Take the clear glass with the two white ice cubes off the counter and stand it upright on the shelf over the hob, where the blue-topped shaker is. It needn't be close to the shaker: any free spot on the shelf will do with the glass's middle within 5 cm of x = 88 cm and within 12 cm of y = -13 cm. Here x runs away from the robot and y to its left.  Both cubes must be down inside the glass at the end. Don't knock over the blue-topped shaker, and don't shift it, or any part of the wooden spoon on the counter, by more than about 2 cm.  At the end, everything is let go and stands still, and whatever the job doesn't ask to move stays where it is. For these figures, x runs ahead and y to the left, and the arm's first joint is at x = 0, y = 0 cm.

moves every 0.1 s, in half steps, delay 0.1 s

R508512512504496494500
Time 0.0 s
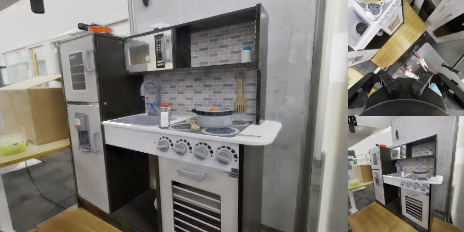C509 R435462345501600500520500402085

R515526526507492487500
R534554552514484475500
R548580576522478464500
R564606602529470451500
R575626621535466442500
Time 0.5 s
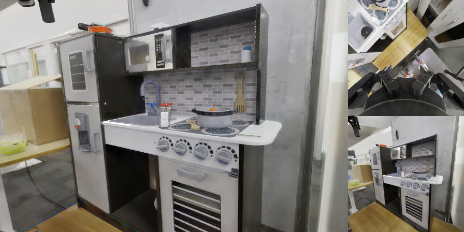C509 R439467350510599505525503403085

R583636635539462435500
R585644640540460433500
R587644644540458430500
R586646645540458430500
R589646648541456427500
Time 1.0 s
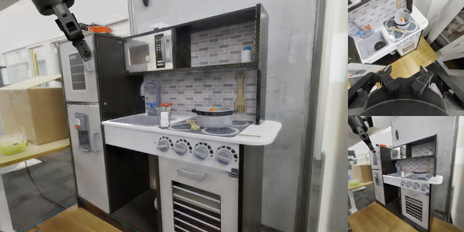C509 R453486370538588528545509411085

R592648653543456426500
R595648656544454424500
R599650658545454421500
R595642651541456427500
R591634642539460431500
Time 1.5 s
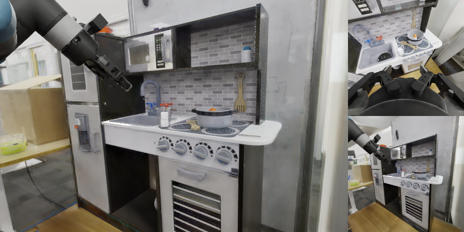C509 R466502389554567551562508422085

R575618621530468444500
R562598599524476459500
R541572567515484472500
R525548539508490485500
R510528520504496494500
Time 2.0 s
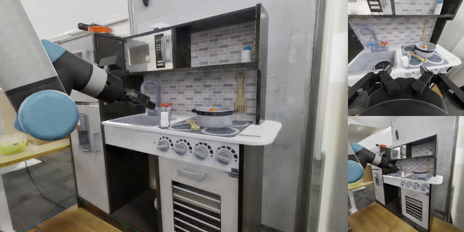C509 R477516405560544567574501433085

R505516509
R502510504
R499506503
R498504501
hold
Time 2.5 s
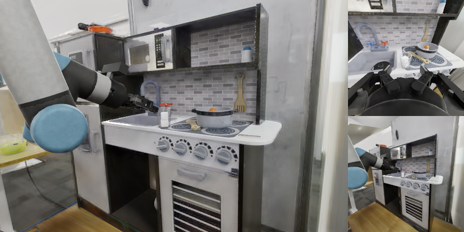C509 R478519407560542568575500434085

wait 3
R509504509
R517508520
R533516537
R545524553
R551528559
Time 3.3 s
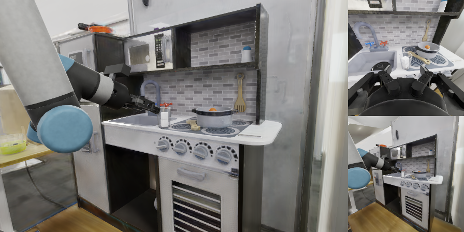C509 R480520410560542568575501434085

R553532560
R548530554
R543528548
R533524539
R528520533
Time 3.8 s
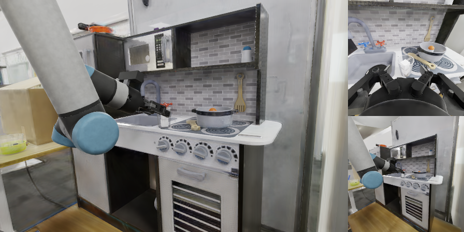C509 R486524417560542568575501434085

R520514521500500500460
R514508513500500500460
R508506507500500500460
R505502504
R502502504500500500465
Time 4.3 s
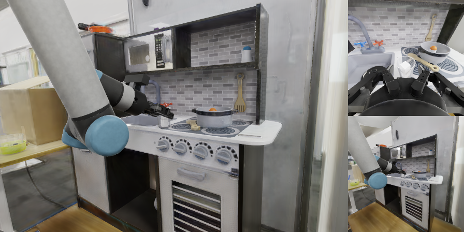C509 R490526421560542568575501434066

R501502502500500500479
R501502502500500500491
R500502500500500500491
R500502500500500500491
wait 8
R499486498
R499472498
R503438496
R504408495
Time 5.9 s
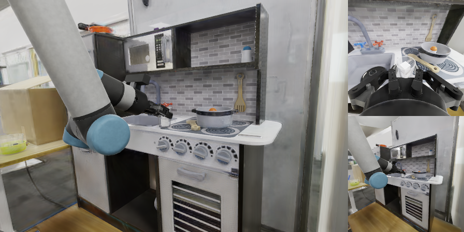C509 R490525421560542568575501434047

R514372493
R521344489
R533324485
R543312483
R555308481
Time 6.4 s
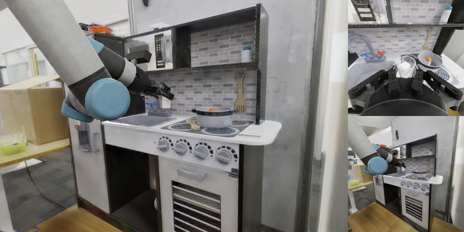C509 R492507421560543568575501434047

R565308482
R580316486
R590324492
R597352500
R597378509
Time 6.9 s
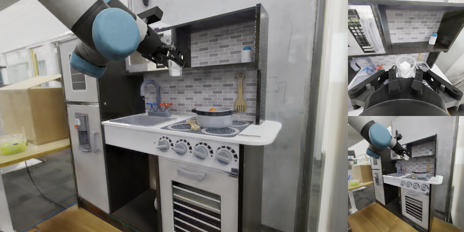C509 R501483419560543568575501434047

R584414515
R573442519
R550464515
R533480508
R520490503
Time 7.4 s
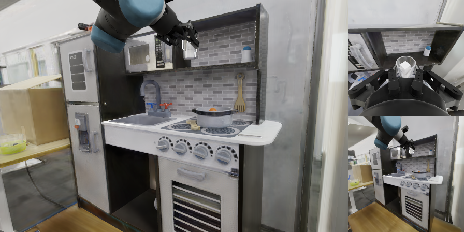C509 R514468422560542568575501434047

R511494499
R506496499
R505498497
R503498496
hold
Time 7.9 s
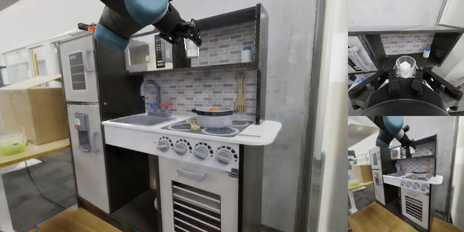C509 R516467422560542568575501434047

hold
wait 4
R508498512
R519498524
R538496548
R555498568
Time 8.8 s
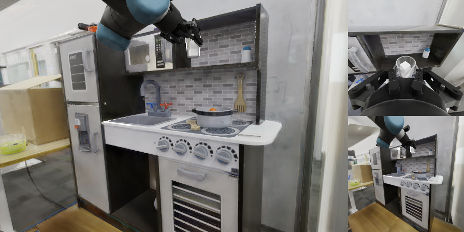C509 R517467423560542568575501434047

R567500583
R573502591
R572506589
R568510584
R558520574
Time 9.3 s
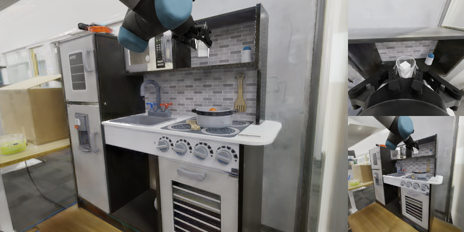C509 R527467434560542568575500434047

R548530563
R534538545
R521544532
R513540520
R505536513
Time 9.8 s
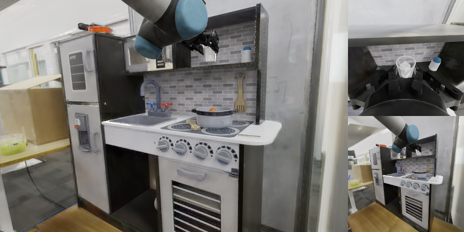C509 R534471442560542568575500434047

R502524508
R499516507
R498510505
R498508505
R498508505
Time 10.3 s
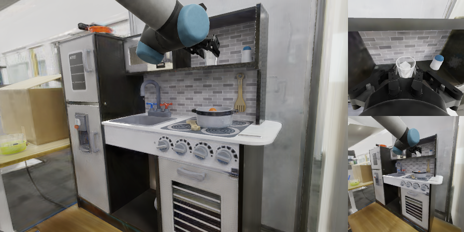C509 R534474442560542568575500434047

R497506504
R497506504
R499506503
R499506503
R499506503498498501514
R498506501498498501514
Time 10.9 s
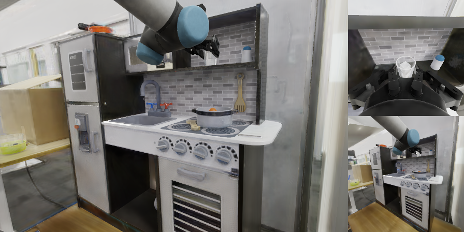C509 R534474443560541568575500434047

R500506500498498501514
R500506500498500501514
R500504500498500501508
hold
hold
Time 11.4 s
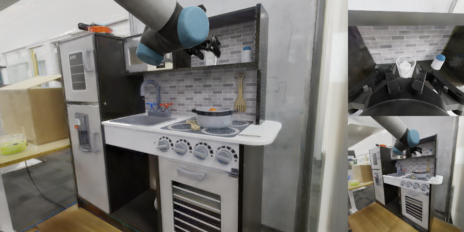C509 R534474443560542568575500434061

hold
hold
hold
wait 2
R491496491500500500524
R483494480500500500524
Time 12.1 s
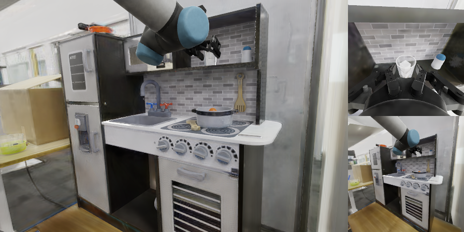C509 R534475443560543568575500434061

R463488458500500500524
R448484439502500499524
R427474414502500499512
R412466394
R409462392
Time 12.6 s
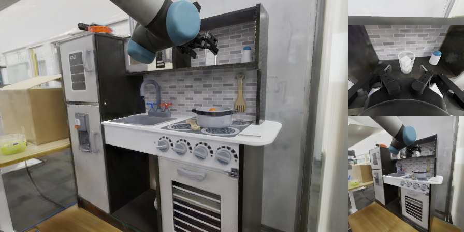C509 R528473437560543568575500434085

R409460392
R425464410
R439468425
R460478449
R476484467
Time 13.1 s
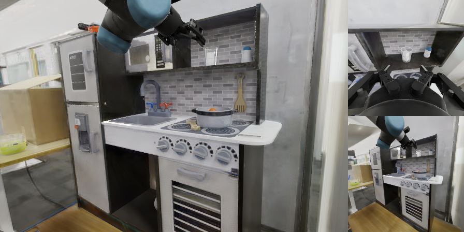C509 R516468423560543568575500434085

R488490481
R496494488
R498496492
R501496493
R500496496
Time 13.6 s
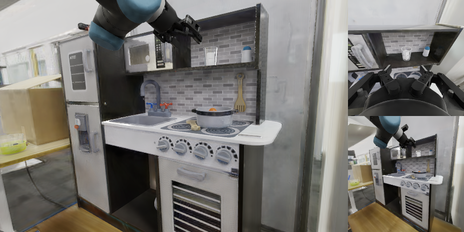C509 R513467420560542568575500434085

R501498497
hold
hold
hold
hold
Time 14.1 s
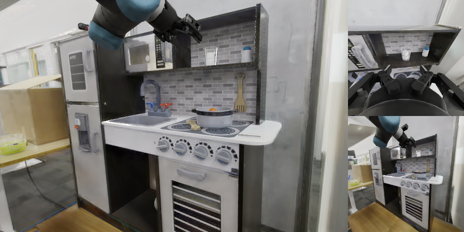C509 R514467419560542568575500434085

hold
hold
hold
hold
hold
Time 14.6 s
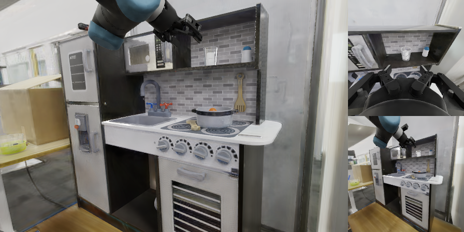C509 R514467419560542568575500434085

hold
hold
hold
hold
hold
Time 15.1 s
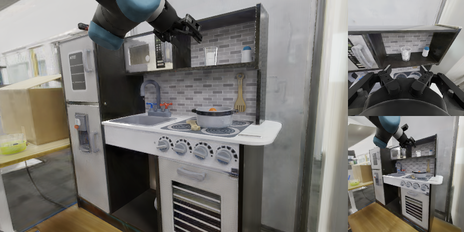C509 R514467419560542568575500434085

done
